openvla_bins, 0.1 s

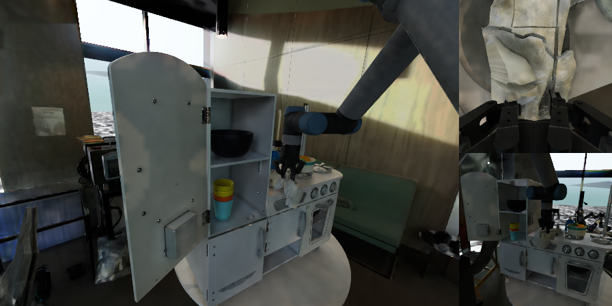R 248 112 793, -3 97 24, 99 0 13, 30. Camera 776, 3 -97 -24

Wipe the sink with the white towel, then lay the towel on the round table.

128 128 128 128 128 128 61
